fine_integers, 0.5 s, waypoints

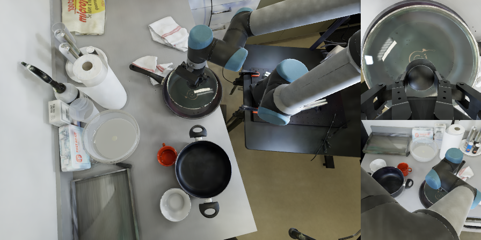R 359 -119 154, 0 0 -100, 67 -74 0, 43. Camera 523 262 919, -7 -27 -96, -97 24 1
35948,-11950,15428,-29330,-11232,-63,4250

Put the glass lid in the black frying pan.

35451,-11657,8568,-29293,-11291,-15,302
